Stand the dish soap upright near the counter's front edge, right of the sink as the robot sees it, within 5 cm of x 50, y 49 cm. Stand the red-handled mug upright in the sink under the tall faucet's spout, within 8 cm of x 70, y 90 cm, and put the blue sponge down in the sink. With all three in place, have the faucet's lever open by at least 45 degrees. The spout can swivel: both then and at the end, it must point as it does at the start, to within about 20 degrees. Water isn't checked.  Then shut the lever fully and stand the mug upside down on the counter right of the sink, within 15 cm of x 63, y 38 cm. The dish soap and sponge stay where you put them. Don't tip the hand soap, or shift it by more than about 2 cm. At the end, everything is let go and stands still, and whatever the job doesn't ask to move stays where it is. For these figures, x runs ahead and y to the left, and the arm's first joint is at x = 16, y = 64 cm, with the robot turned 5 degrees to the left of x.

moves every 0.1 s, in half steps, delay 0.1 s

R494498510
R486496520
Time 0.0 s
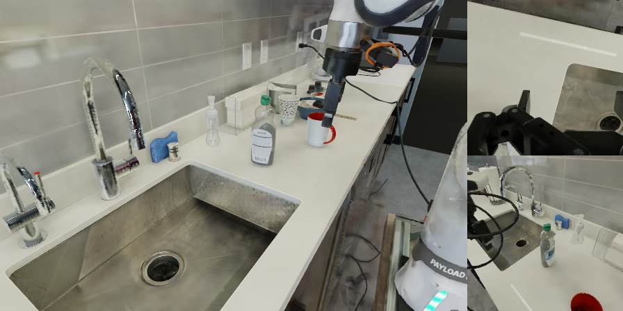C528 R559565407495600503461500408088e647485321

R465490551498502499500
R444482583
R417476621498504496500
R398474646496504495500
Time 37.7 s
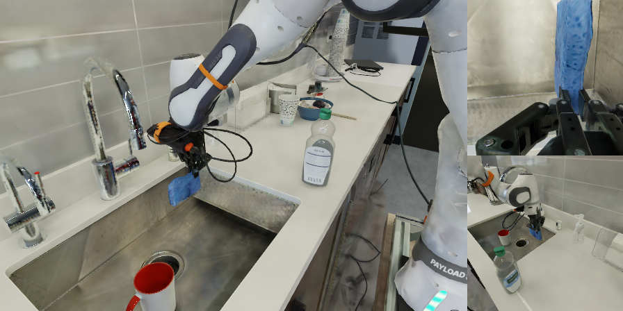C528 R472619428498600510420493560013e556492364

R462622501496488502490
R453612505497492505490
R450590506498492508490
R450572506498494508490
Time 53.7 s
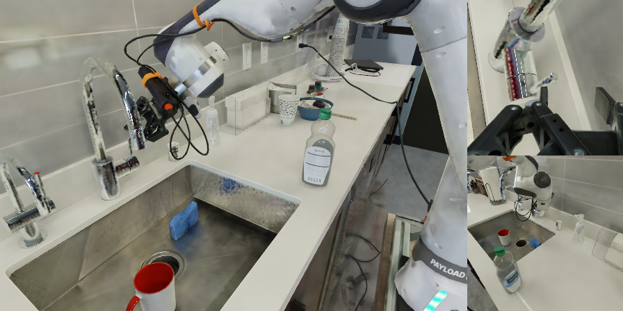C528 R428585433424564487446450567054e560494377

R618520430483480493506
R638548380477476489511
R656562350473472486506
R661572330471472485511
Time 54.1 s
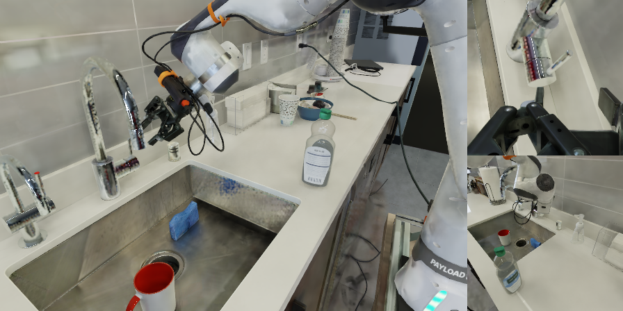C528 R439587430426565480442456569064e565490377

R661578321469472486506
R649584314466472487512
R635590310466472487507
R615598317465472489511
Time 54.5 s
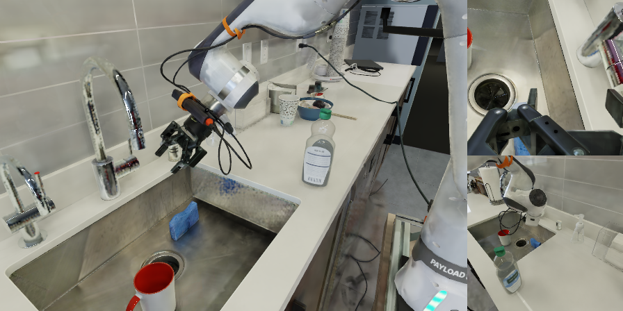C528 R455600410434566463433471568077e569486374

R597602323465472489505
R576606340467474490506
R556614354468476491500
R537618371472478493500
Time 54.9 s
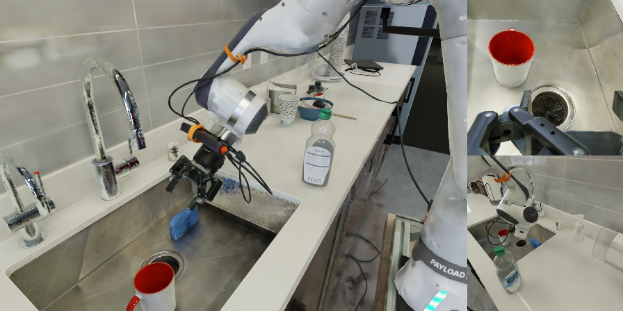C528 R466616389444564448425487565086e567488375

R522620380471478494500
R509606398474480496500
R499592416475484499500
R496566435480486502500
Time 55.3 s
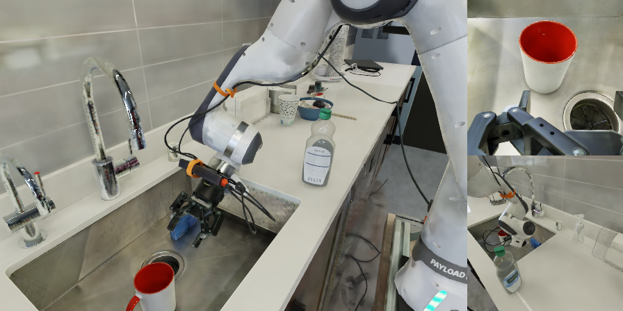C528 R468634375451561438420498560087e558497380

R498542448484488504500
R503516460488490505500
R508496467490492506500
R513486470491492507500
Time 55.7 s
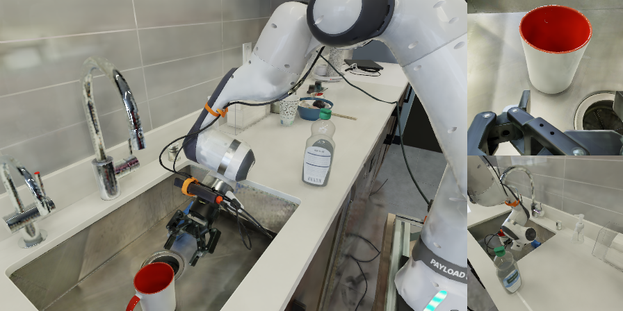C528 R466644371454559434419502559087e552505383

R516482470491492507500
R518482469491492507500
R518484469491492504500
R520486474494494503500
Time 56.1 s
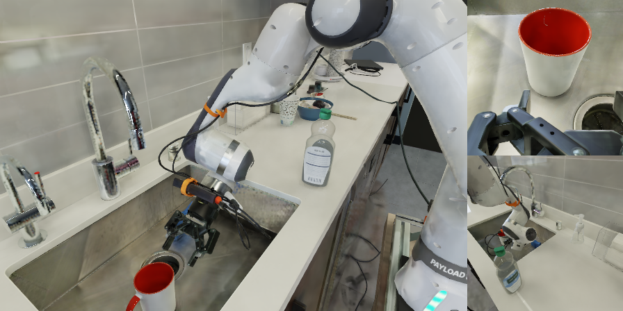C528 R465643370454558433418502558087e552506383

R520490482496496502500
R518494490
R512492495
R506490501
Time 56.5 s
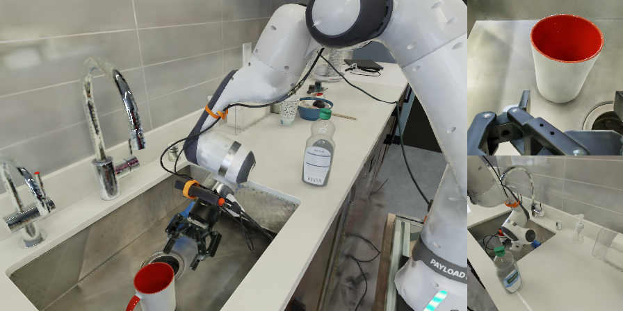C528 R467643367455555430417502556087e552506383

R503490502
R502492501
R500496500
hold
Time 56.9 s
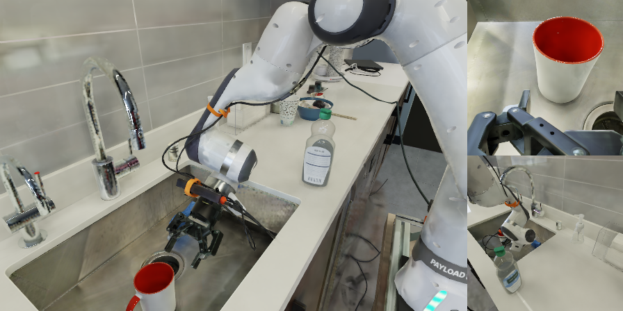C528 R468641367454555430417502556087e553505383

hold
R500504500
R500504500
R500504500
R499504502
R499504502
R499504502
R499504502
R499504502
R499504502
R494512494497500501500
R489518487495500501500
R480530474491500504500
R470540464488500509500
